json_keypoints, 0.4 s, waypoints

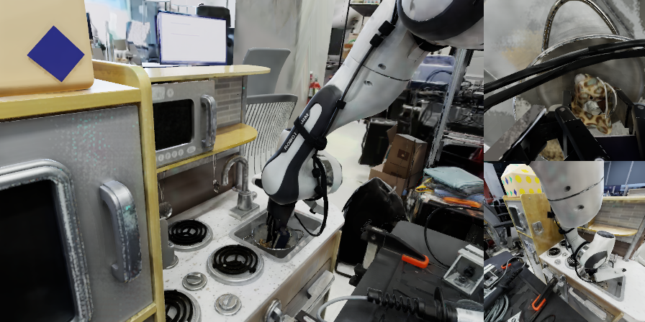R 627 -201 -36, 10 1 -99, -76 65 -7, 44. Camera 238 407 485, 60 -71 -36, -75 -66 5
{"arm": {"points": [614.3, -202.2, 83.1, 650.8, -221.4, -34.0, 602.3, -179.8, -38.4]}}

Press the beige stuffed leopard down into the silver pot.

{"arm": {"points": [614.5, -204.1, 81.4, 652.7, -224.7, -34.8, 605.1, -183.2, -40.6]}}
